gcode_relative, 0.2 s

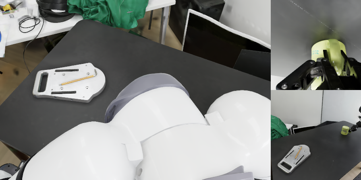R 530 -414 53, 47 37 -80, -61 79 0, 24. Camera 71 -215 876, 52 25 -82, 44 -90 0

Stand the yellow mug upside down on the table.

G91 G1 X-7.1 Y-5.4 Z13.9 A0.0 B0.0 C0.0 S38.4
